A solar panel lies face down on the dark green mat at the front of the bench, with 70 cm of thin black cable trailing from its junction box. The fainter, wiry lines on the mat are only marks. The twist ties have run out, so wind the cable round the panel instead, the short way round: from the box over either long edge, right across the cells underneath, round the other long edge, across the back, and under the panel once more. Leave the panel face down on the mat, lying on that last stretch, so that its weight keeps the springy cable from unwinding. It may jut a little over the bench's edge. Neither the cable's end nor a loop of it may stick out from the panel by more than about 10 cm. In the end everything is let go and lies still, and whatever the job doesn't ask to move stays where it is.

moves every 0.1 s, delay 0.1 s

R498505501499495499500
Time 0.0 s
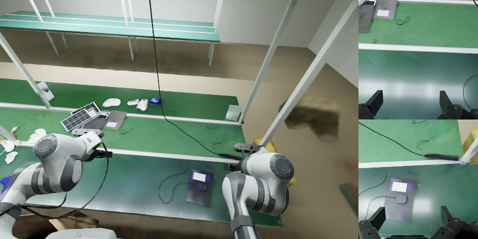C545 R578683346501589546600503493088e554633199 L411681360504588548600498496087e420633210

R496510502497490498500
R494518504495483496500
R494521505494479495500
R492523506493478495495
R492524506493477495495
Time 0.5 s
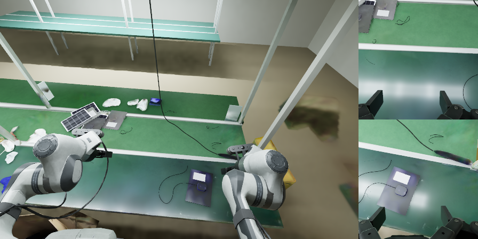C545 R575690347496592539598497519088e560629203 L411681360504588548600498496087e420633210

R491527507493476495494
R491528507493476495500
R491530508494476494500
R490530508494476494500
R489534508493477495500
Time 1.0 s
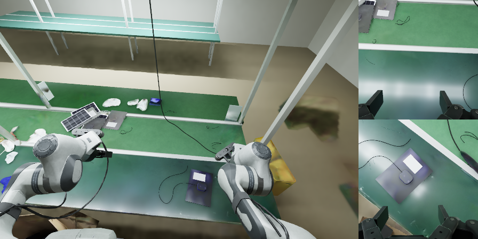C545 R569705350492597524579492561081e570619217 L411681360504588548600498496087e420633210

R488536509493477495500
R487541511493476494494
R486544511494476494494
R483552513494477495493
R481557515494478495500
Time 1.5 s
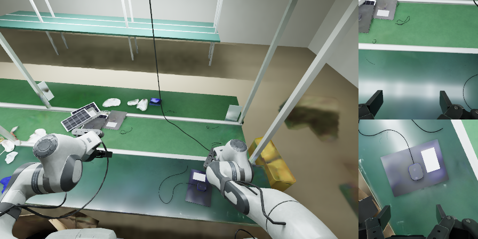C545 R562726354495600508544495590075e572611241 L411681360504588548600498496087e420633210

R481558515495483496500
R482553515496488497500
R486541511498493499500
R488534509499497500500
R492522506
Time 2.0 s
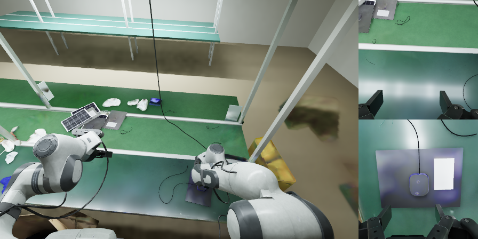C545 R553753359500600500521500598073e561608272 L411681360504588548600498496087e420633210

R495516504
R498506503
R499502501
hold
hold
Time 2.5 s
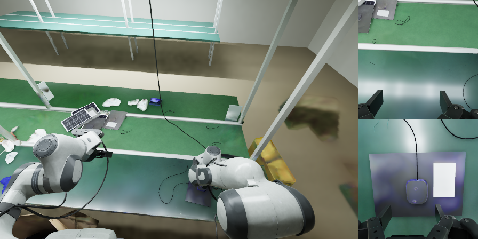C545 R551758361500600500521500598073e557610280 L411681360504588548600498496087e420633210

hold
R499513501
R498525502
R497540504500499499500
R496545505
R497536504
R500526503
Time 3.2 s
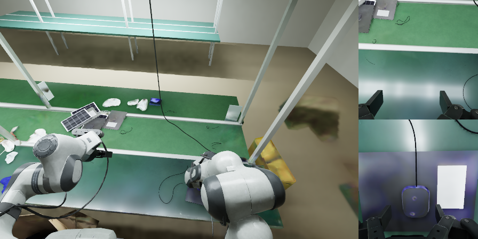C545 R551774361501600499520500598073e549615293 L411681360504588548600498496087e420633210

R500512502
R500507501
R499505501500499500493
R499503501500499500493
R500502501500500500460
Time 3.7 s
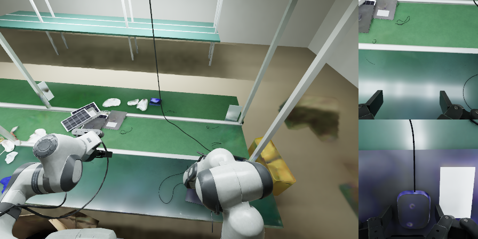C545 R551779362501600499519500598068e547619300 L411681360504588548600498496087e420633210

R500501501500500500460
R500500501500500500460
R500500500500500500460
R500501500500500500460
R500501500500500500460
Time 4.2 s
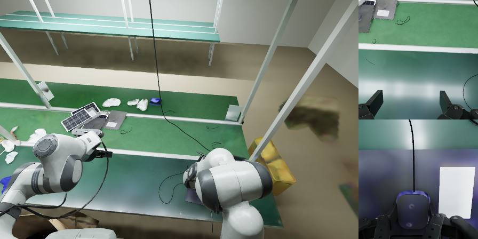C545 R551780362501600500519500598054e547618299 L411681360504588548600498496087e419633210

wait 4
R500492500 L505504501501502499500
R500484500 L510508502503505498500
R500465499501501501490 L521517505505509495500
R501453497501502501490 L528523506507512493500
R503440493501505502490 L537529509509515491493
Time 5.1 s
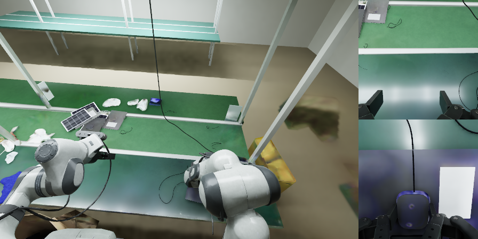C545 R550771362500600501520499598054e550615292 L417685362512585551599494486087e415634209

R504434491501507502490 L540532510511517490493
R505431490502509504490 L543534510511518489491
R506432489502511505490 L542534510511518489500
R506434488503513505490 L540533512511518490494e547455538
R505434488504514505490 L543537512514520490500e519452554
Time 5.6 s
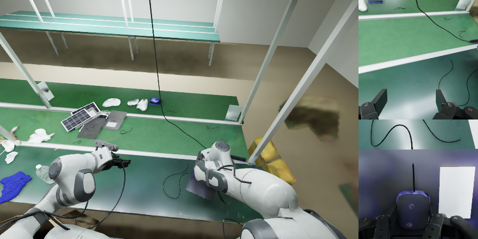C545 R553738359493600505536498593054e568608258 L436699366540573555589483458077e400631215

R505434487504515505490 L556547513516524486493e476450581
R507435486503515506490 L563553516518526484500e456448607
R506434488503515506490 L563558517518526485493e469449622
R505433488504515507490 L563561517519526485500e494452633
R505434489504515506490 L566564519521527485494e522457645
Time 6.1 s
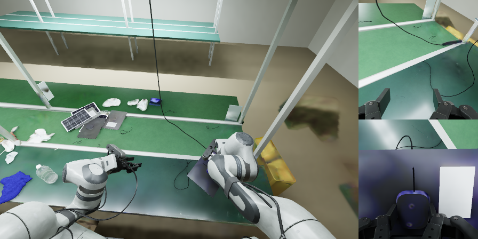C545 R556703354485598516561497579054e576615227 L453710368565558549571477433068e401617237

R505434489503514506490 L567564523523527484500e549467657
R503433491503512505490 L565562528524526484494e574483663
R502433493502511504490 L561559532525524484500e594505661
R502433494502509503490 L558556530523523484493e599530649
R501433496501507503490 L556553525521523484500e593551630
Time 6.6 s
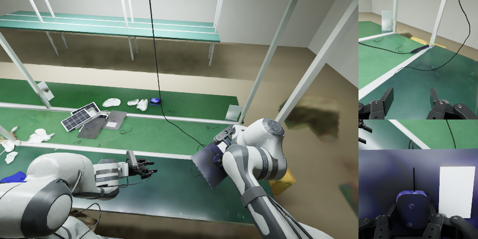C545 R558669350481595526578498563054e575622215 L477730372589534531538482409060e416610283

R501438498500504502490 L550548519518522486494e580562605
R501444499 L546543515514520487500e563566583
R500452501 L537535510510517490500e542558557
R500456500 L528523509507512493500
R500464498 L517511507505509495500
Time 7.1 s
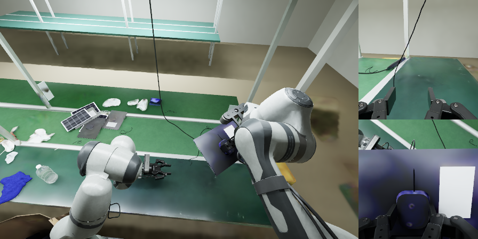C545 R558640349481594528581499559054e573618220 L499751379599511505505501400053e447635324

R500470498 L515512503504508496500
R500477499 L513514502504507497500e541536504
R501480500 L514511502503505498500
R501486499 L509506502502503498500
R500490499 L501503504501502498500e511514502
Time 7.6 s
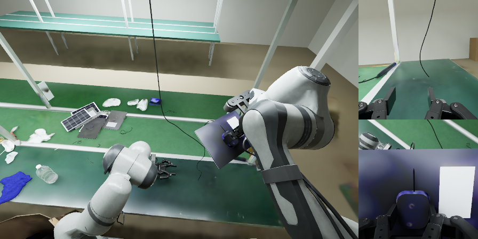C545 R558627349481594527581499559054e572616225 L507756380600505494493508401053e460649328

R500496499 L499502501
R501498500 L502502500
R501499499
R501498499
R501498499
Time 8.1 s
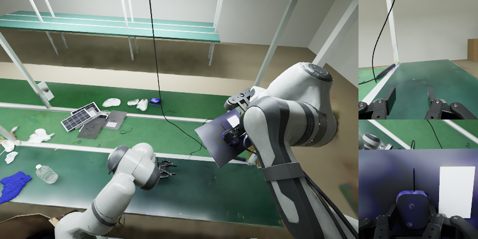C545 R558626349481594527581500559054e572615226 L507757381600503492492509401053e462652329

R501499499
hold
hold
hold
hold
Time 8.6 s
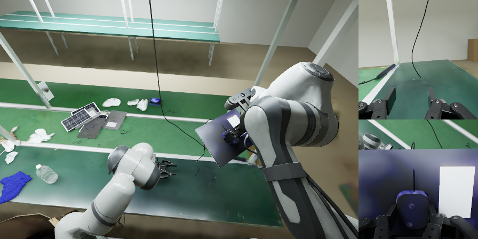C545 R558626349481594527581500559054e572615226 L507756381600503492492509401053e462652329

hold
hold
hold
hold
hold
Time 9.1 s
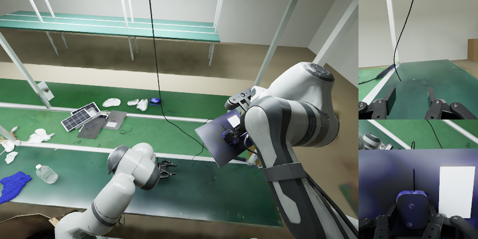C545 R558626349480594527581500559054e572615226 L507756381600503492492509401053e462652329

hold
hold
hold
hold
hold
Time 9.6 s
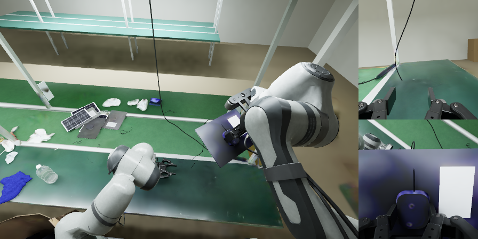C545 R558626349480594527581500559054e572615226 L507756381600503492492509401053e462652329

hold
hold
hold
hold
hold
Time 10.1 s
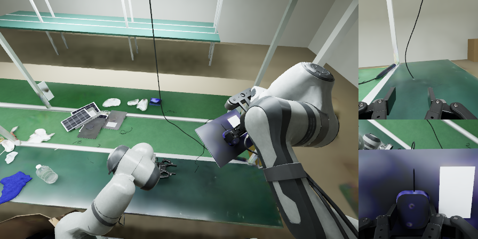C545 R558626349480594527581500559054e572615226 L507756381600503492492509401053e462652329

hold
hold
hold
hold
hold
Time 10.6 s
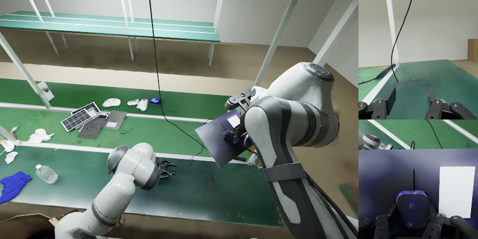C545 R558626349480594527581500559054e572615226 L507756381600503492492509401053e462652329

hold
hold
hold
hold
hold
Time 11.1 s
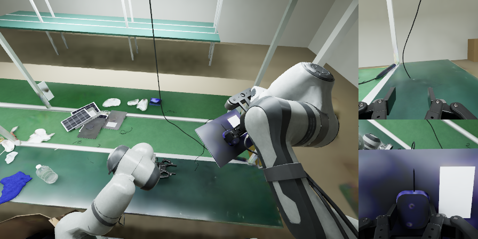C545 R558626349480594527581500559054e572615226 L507756381600503492492509401053e462652329

hold
hold
hold
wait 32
L510502504500500500494
L521503508500500500494
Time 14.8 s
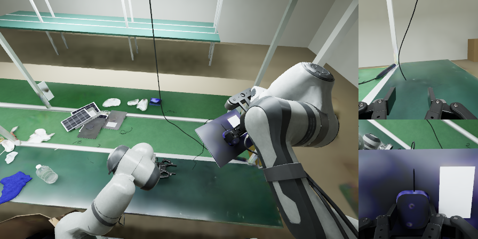C545 R558626349480594527581500559054e572615226 L507756381600503492492509401053e463653328

L538506511500500500493
L546507512e520512491
L549507509e522513489
L549506507
L540505504
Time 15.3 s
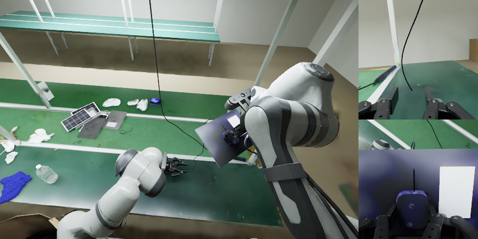C545 R558626349480594527581500559054e572615226 L528758385600503492492509401046e470656325

L531503503
L518503501
L513502500e512508491
L506501501500500500460e510507493
L503501500500500500460
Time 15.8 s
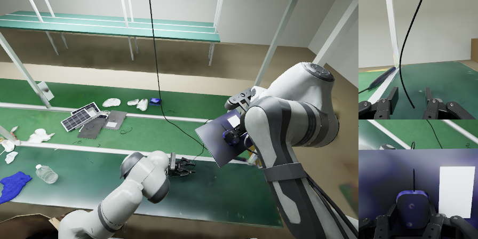C545 R558626349480594527581500559054e572615226 L540759386600503493492509401045e474658322

L500501501500500500460
L497500502500500500465
L499500500500501500475
L500500499500501500484
L500500500500500500493
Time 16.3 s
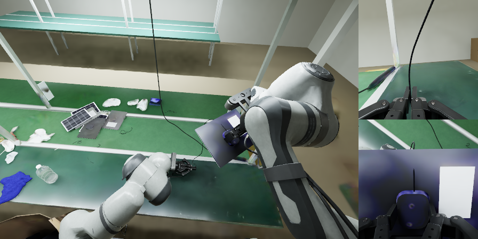C545 R558626349480594527581500559054e572615226 L540759386600504492492509401004e476659320

hold
hold
hold
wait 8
R499508506500501500490 L498495497
R497516513499502500490 L496490494500500501497
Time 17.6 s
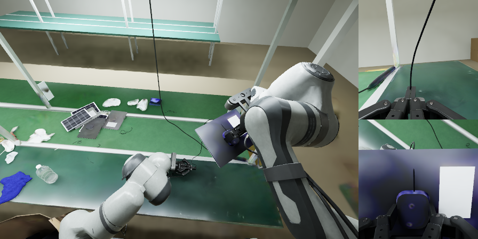C545 R558626349481594527581500558054e572615226 L540759386600504493492509401002e476658320

R495531524497504498490 L493481488501501503497
R494538531496506497490 L491477484501501504497e504474476
R492545536495508497490 L490472480501500505497e503468470
R492548537495510498490 L489472476500500505497
R492551536495511497490 L490470475501500506497
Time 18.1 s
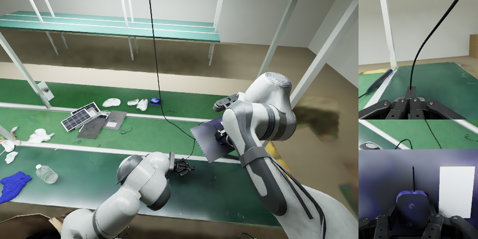C545 R554644363486596523587501550054e569612234 L536749379599509492491510401002e474646311

R491552536495511497490 L488470476501500507497
R491552533495512497490 L490473473502500508497
R492552532494513497490 L491475470502500509497e478461461
R491554529494515497490 L491477468503501510497e469460460
R489555528494516497490 L490477466504501510497
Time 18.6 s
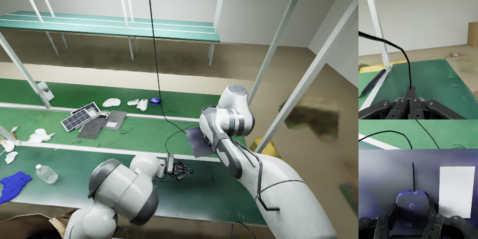C545 R549672380495599514596501528054e563608251 L531735365597523492490512401002e462625296

R488556524494519497490 L488472468506501510497
R487556521494521496490 L486467470507502510497
R491550515494517495490 L487454483511504509497
R495544510495512495490 L489443494515506508497e367500511
R500531499496507496490 L489437515518507505497e408508501
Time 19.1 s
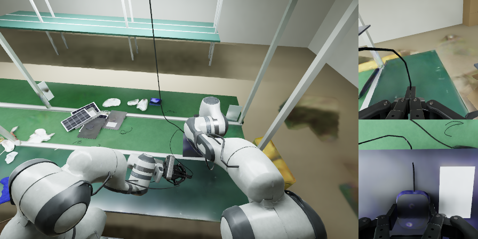C545 R543701390505600504600495497054e557607270 L526719352592539492482523404002e423609288

R501524492497503496490 L490438529519507503497e449507491
R500515479498501497490 L496475545514507502497
R499510471499501498490 L505502554510506501497
R499505463 L510513565507504500497
R499503462 L511509565505503499497
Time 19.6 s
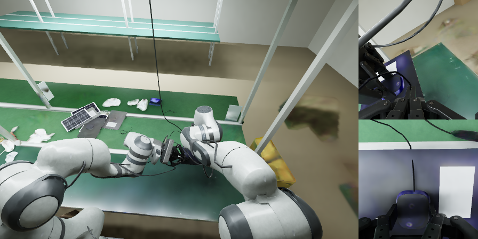C545 R542711381510600499599490492054e557608269 L523703372590544493471546416002e413611290

R499503462 L510507566502501500497e634531505
R498503461 L509505574500500500497e605544527
R498501462501500499490 L510510576494499501497e572550547
R498499465 L512514567490497501497
R499497471500500500490 L517523551487494502497
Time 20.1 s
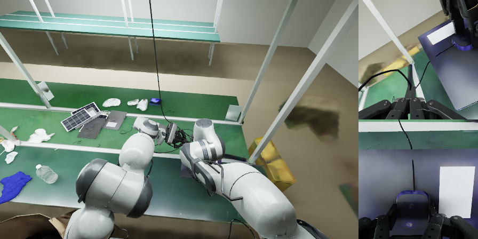C545 R541711362511599500599489492054e560607252 L527708404589545493472544415002e461626299

R499495475498500502490 L518537543484492503497
R499493485496501503490 L516556527480491503497
R500493494495500504490 L514558517478489503497
R502495509495500504490 L507558499477488501497e502522519
R502497518496500504490 L504558489476487500497e499515514
